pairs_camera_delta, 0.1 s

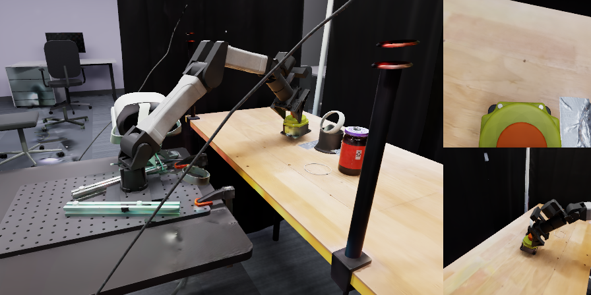R 260 -109 1125, 59 49 64, 61 26 -75, 69. Camera 398, 0 -93 -37

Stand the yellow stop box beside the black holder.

position x=+1 y=+13 z=+17 rotation rx=+1.5 ry=-3.1 rz=-0.3 grip=-13
